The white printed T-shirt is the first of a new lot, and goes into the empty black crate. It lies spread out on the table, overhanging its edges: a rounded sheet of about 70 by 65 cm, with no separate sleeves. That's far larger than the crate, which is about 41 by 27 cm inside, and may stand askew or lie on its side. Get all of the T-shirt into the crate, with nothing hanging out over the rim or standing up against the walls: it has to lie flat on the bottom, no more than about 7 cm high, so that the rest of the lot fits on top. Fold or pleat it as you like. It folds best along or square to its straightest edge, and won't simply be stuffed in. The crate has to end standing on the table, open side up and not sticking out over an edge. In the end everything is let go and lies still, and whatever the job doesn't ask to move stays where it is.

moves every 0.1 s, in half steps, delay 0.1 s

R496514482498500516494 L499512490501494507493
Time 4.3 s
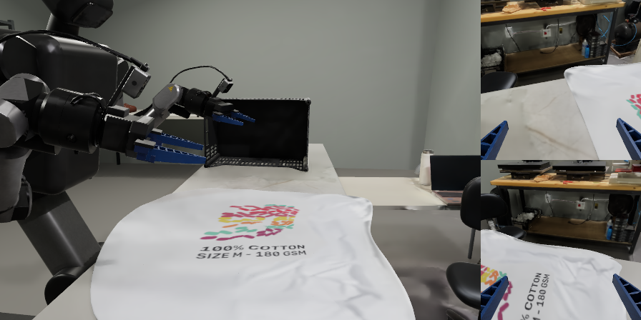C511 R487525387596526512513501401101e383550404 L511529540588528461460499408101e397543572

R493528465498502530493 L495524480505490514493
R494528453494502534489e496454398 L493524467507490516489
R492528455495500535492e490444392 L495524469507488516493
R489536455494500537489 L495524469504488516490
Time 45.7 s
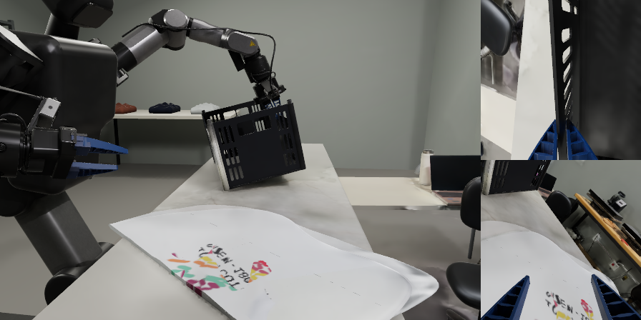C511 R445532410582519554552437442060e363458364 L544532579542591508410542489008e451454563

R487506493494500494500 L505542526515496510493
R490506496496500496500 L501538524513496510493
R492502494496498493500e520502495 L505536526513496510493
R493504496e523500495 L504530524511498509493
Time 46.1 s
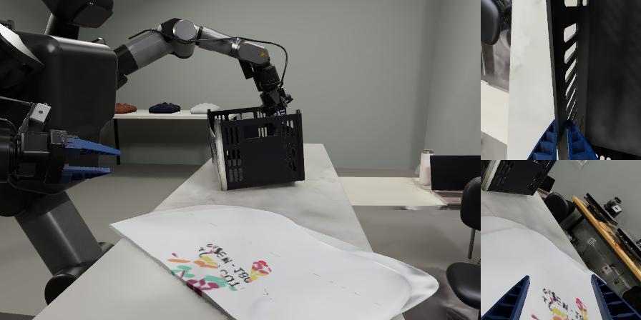C511 R443533409583517554550433445060e365459363 L547539579538592514409539489009e458461557

R494504497497500497500 L501524524508498509492
R494502497 L500524523507498507492
R496502496497500497500 L500524523508498506492
R497502497 L494516523508498506492
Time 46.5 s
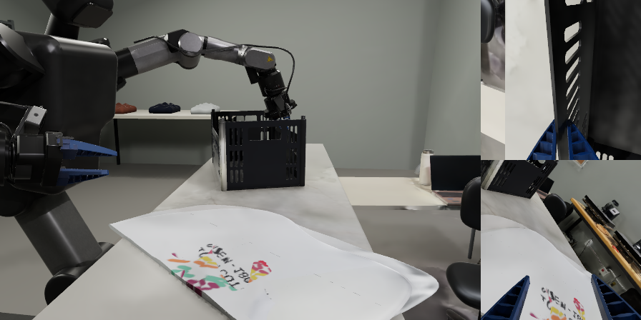C511 R442534408583516554548431446060e368459363 L550543580535592516408537490009e462471553

L494514523508498506492
R497500500e520498497 L494516523508498506492
R497500500499498499500e521498496 L494520523507498507492
R500500500500500500500 L500500500500500500492
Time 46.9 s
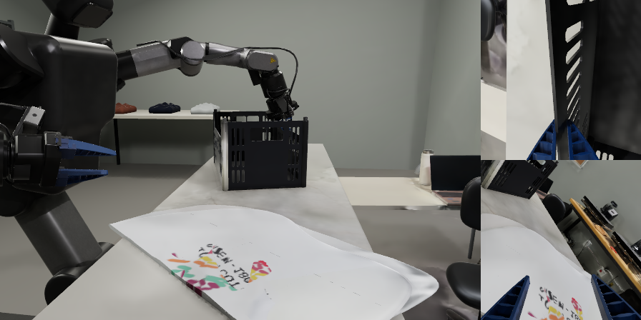C511 R441534408583516554548431446060e369459362 L552544579535592516408537489009e464477551

R500500500 L500500500
L494502500
L493502510
R503496500 L488502517e501506501
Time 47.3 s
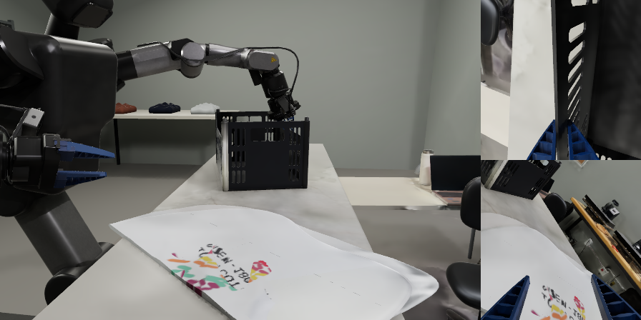C511 R441534408583516554548431446060e370459362 L553543577537592514408539489010e464478550

R503496500 L490502518504500504492e501512499
L490502518504500504492e501516499
L490502518504498504492
L491502517
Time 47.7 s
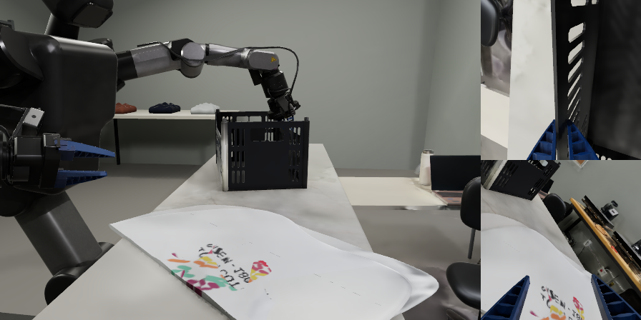C511 R441534408583515554548431446060e371459362 L552543577537592514408538489009e464478550

L494502511
L497502506
L497502503
L497502503
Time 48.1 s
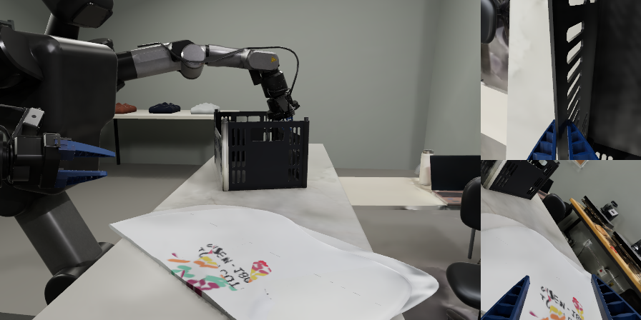C511 R441534408583515554547430446060e371459362 L552543578536592516408538489009e464479550

hold
hold
hold
hold
